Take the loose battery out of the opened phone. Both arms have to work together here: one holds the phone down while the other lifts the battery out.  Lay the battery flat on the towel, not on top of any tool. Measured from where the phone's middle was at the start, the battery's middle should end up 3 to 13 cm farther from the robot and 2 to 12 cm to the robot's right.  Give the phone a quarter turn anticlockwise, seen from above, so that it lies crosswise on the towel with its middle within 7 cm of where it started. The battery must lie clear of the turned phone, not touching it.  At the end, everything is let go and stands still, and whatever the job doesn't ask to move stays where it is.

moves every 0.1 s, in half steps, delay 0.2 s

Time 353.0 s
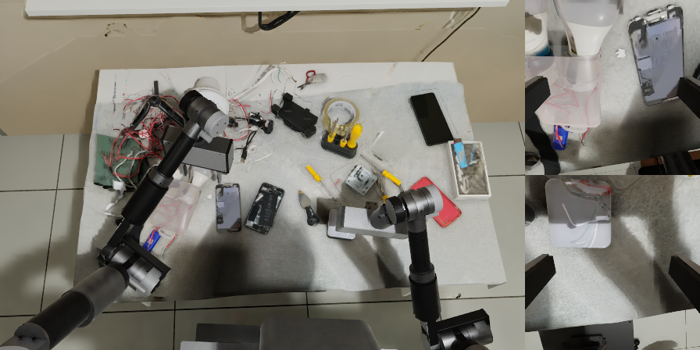C567 R567782332502599515599500489073e600769268 L468780365498599489597499477082e429749308

R477496507 L518504504
R477496507504502500500 L518504504e495486515
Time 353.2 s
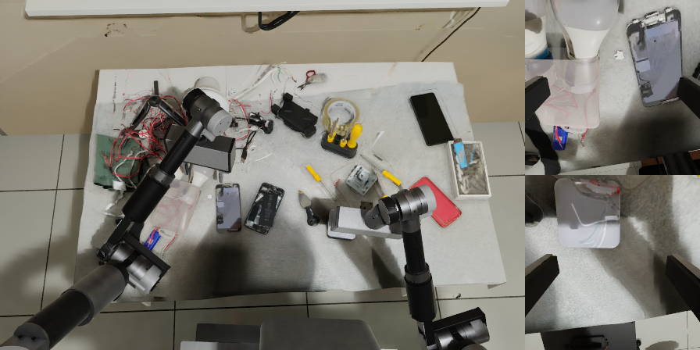C567 R563782332503599516599499488068e598769268 L470781365497599488597500477082e430748309

R477496507 L518504504497502501500e493484516
R476498504e500496511 L513504506
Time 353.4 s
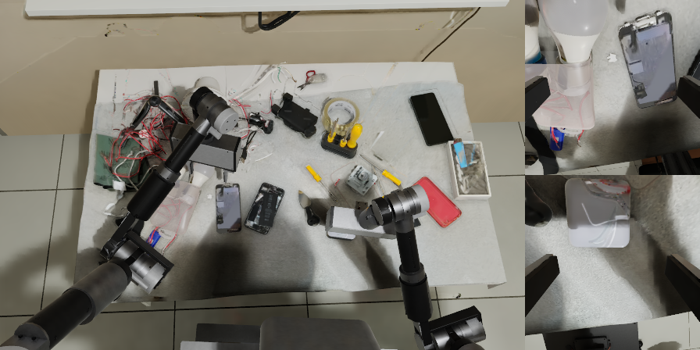C567 R560782333503599517599499488068e596769268 L473781366497599487597500476082e431746311

R484498506e507496514 L509504504
R488498508504502500500 L510504502497502501500
